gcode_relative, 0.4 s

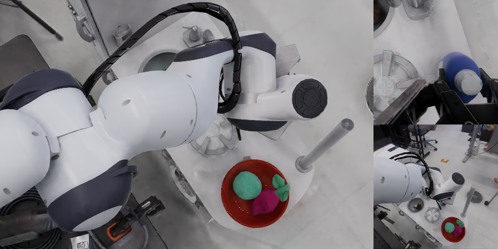R 717 -6 97, 8 32 -94, 97 -26 0, 42. Camera 373 -220 1232, 13 21 -97, 85 -53 0

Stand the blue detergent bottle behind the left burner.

G91 G1 X-0.3 Y-0.5 Z-0.1 A0.0 B0.0 C0.0 S2.4
